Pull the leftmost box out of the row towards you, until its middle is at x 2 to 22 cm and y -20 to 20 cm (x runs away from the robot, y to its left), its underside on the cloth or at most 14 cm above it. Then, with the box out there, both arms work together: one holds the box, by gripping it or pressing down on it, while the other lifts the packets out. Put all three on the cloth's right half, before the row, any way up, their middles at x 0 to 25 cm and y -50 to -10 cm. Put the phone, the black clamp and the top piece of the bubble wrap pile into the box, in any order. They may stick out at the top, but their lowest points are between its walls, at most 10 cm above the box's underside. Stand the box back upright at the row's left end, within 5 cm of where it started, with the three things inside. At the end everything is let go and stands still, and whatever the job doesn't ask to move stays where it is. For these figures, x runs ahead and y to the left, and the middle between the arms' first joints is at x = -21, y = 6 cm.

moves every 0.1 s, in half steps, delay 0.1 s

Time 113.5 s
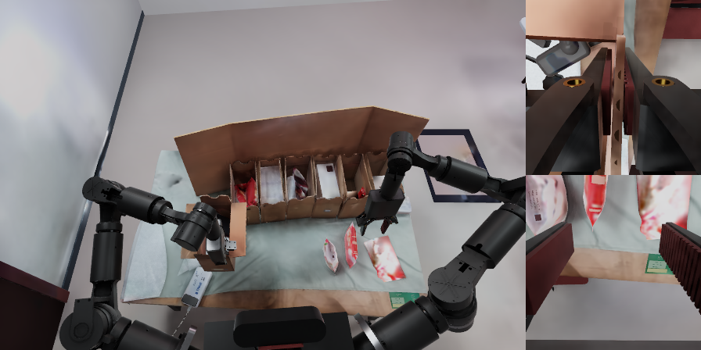C557 R591761359504599490600496508063e664679351 L458760334499600500513500401006e385683355

L449464508500488500495
L469476506500492498495
L486488503
L496496502e498508502
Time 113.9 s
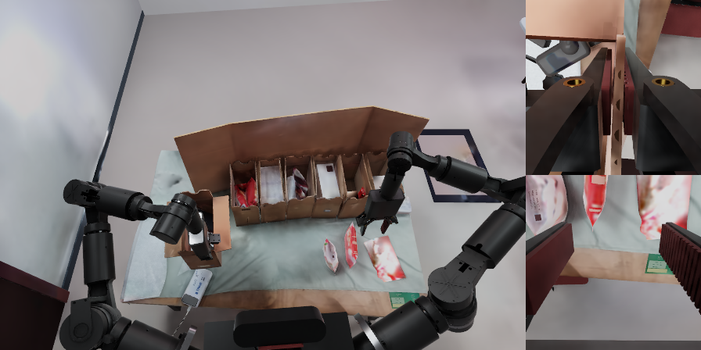C557 R591761359504599490600496508063e664679351 L451755335500600499519499402006e376682353

Le506508502
hold
hold
hold
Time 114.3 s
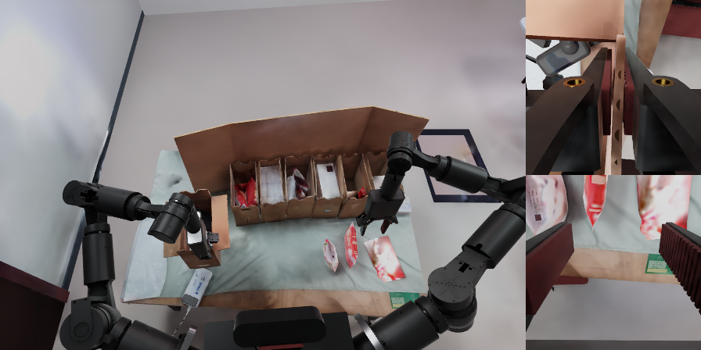C557 R591761359504599490600496508063e664679351 L450755335500600499519499402006e376683353

hold
L503504508e502500500
L512518527496500500495e498502500
L518536556494500498495e492504497
L517556588494496498495e486506495
L505572615496496498495e484508495
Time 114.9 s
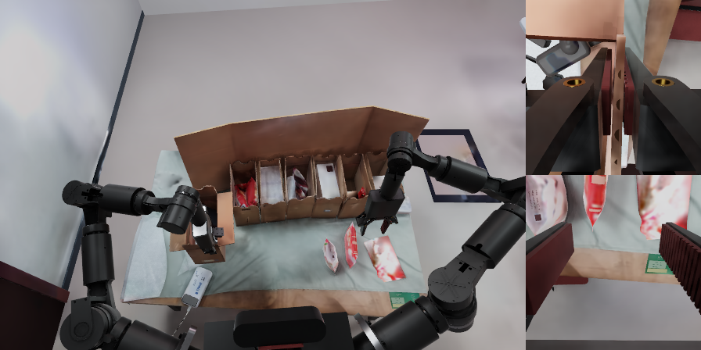C557 R591761359504599490600496508063e664679351 L454761346502600497517496402006e374683353

L484584633e482510495
L461590639502494502495e482510495
L446584630506494504495e486508495
L444568604506498504495e488508497
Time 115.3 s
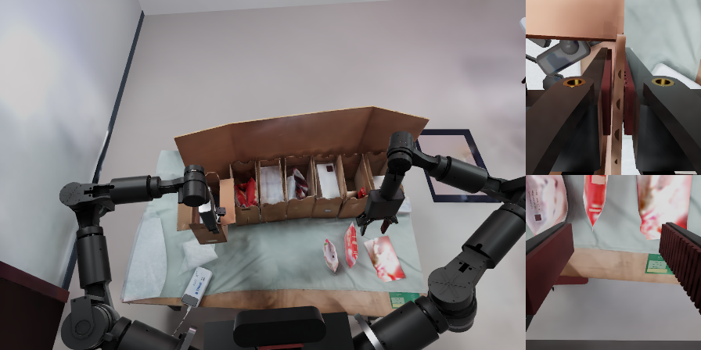C557 R591761359504599490600496508063e664679351 L448779372501600497518497402006e372685352

L459544565e492506497
L482518527e498502500
L496504506
hold
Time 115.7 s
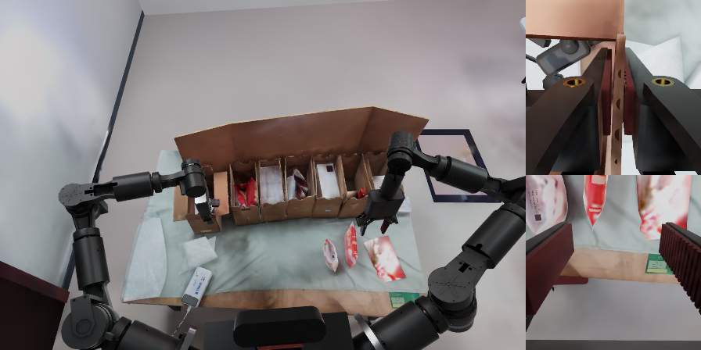C557 R591761359504599490600496508063e664679351 L443785381500600498518499402006e370687352

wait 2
L504528504e508510505
L511584509e519534511
L511598509e521542512
L504556498e514526507
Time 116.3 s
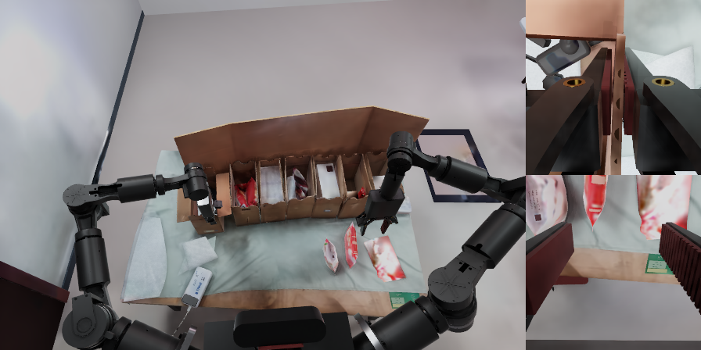C557 R591761359504599490600496508063e664679351 L444797382500600499518499402006e372689352

L502514498
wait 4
L500502500
L500504500
L500506500
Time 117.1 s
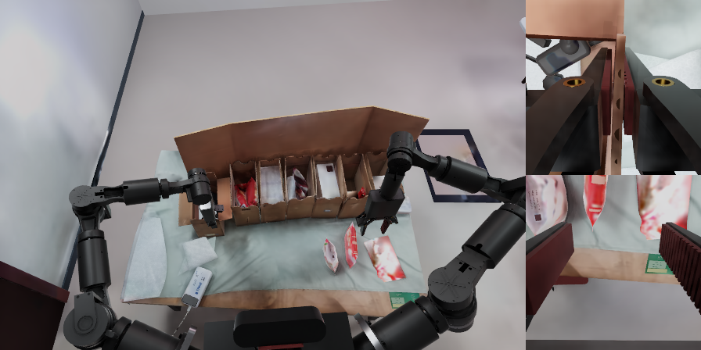C557 R591761359504599490600496508063e664679351 L445799382500600499519499402006e373692353

L500506500
L500506498
hold
L500504500
L500504500
L500500500
hold
L500500498
L500498498
L500496498
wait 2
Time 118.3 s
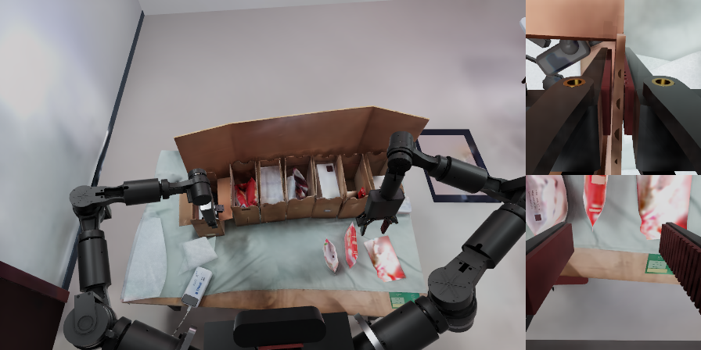C557 R591761359504599490600496508063e664679351 L445799382500600499518499402006e373692353

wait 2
L498500500500500500530
L498500500500500500530
L500500500500500500526
L500500500500500500508
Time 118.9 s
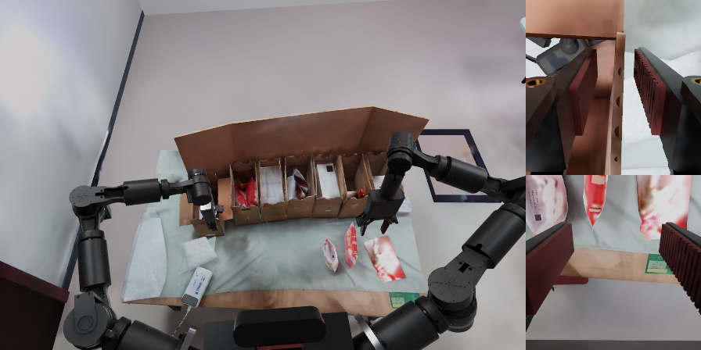C557 R591761359504599490600496508063e664679351 L445799382500600499518499402031e373692353

hold
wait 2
L500484500
L500468500
L502432502
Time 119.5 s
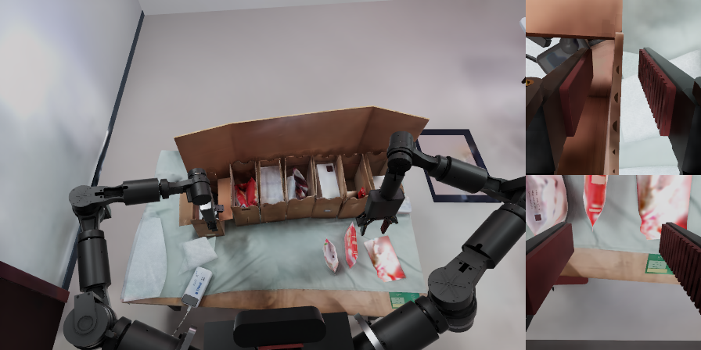C557 R591761359504599490600496508063e664679351 L445796382500600499518499402034e372690353

L502406502
L502392500
L498390498
L490398479
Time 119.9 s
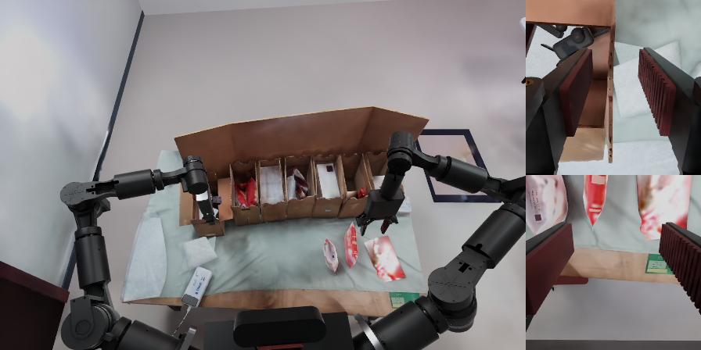C557 R591761359504599490600496508063e664679351 L445776381500600499518499402034e371683351

L481406458
L474416442
L469420433
L467424431
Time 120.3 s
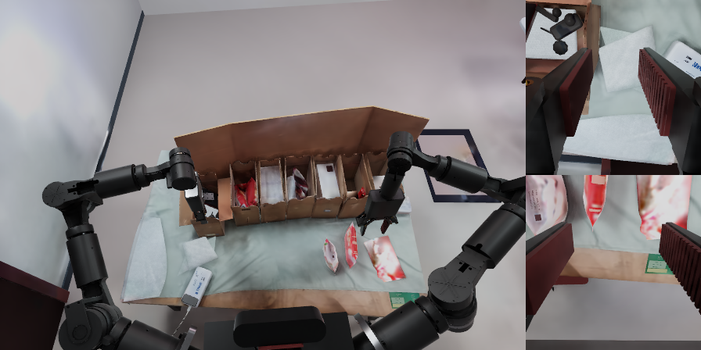C557 R591761359504599490600496508063e664679351 L440759370500600499518499402034e365676347

L469428433
L478446452
L484464469
L491482485
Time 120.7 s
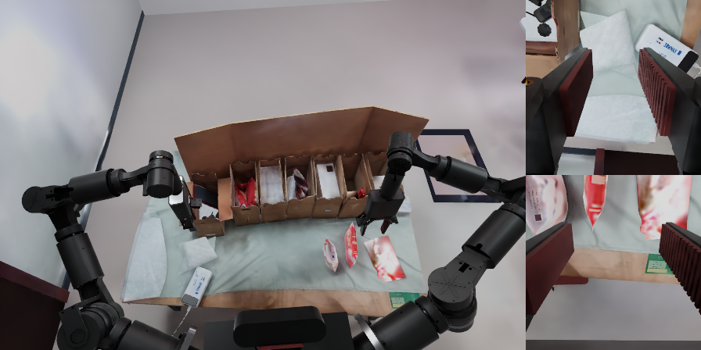C557 R591761359504599490600496508063e664679351 L435748360500600499518499402034e360672343

L498494496
hold
hold
hold
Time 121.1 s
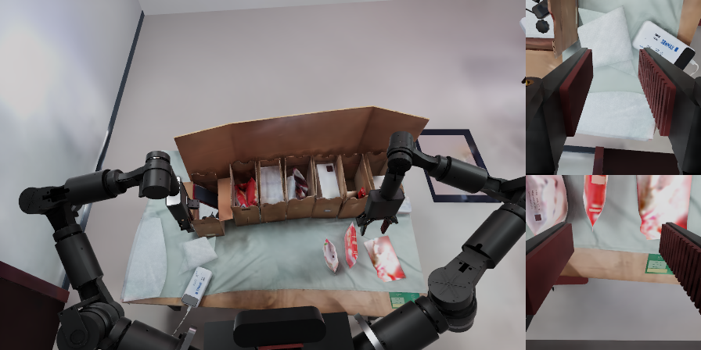C557 R591761359504599490600496508063e664679351 L435747359500600499518499402034e359671342

hold
hold
hold
hold
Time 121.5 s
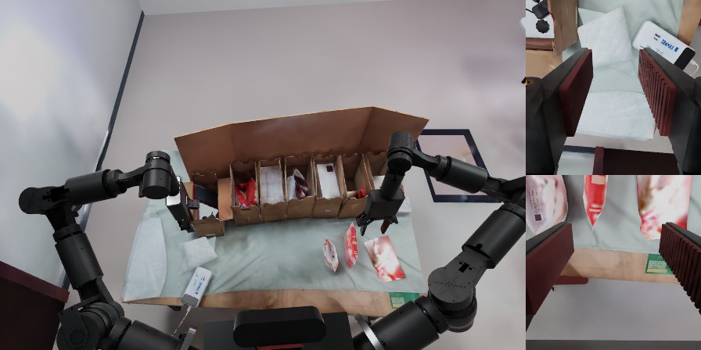C557 R591761359504599490600496508063e664679351 L435747359500600499518499402034e359671342

hold
hold
hold
hold
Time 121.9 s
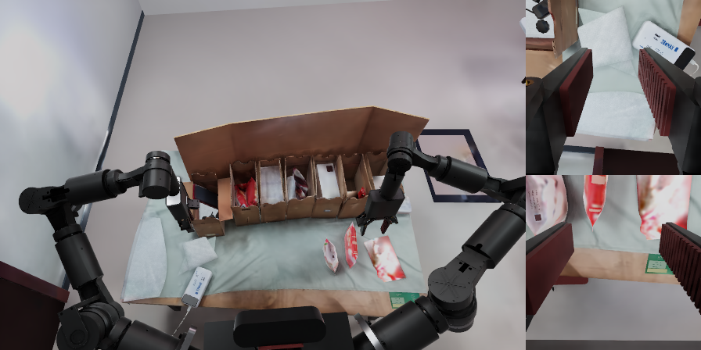C557 R591761359504599490600496508063e664679351 L435747359500600499518499402034e359671342

hold
hold
hold
hold
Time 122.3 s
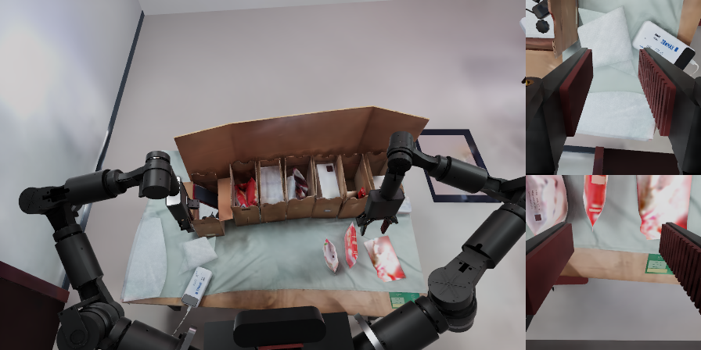C557 R591761359504599490600496508063e664679351 L435747359500600499518499402034e359671342

done
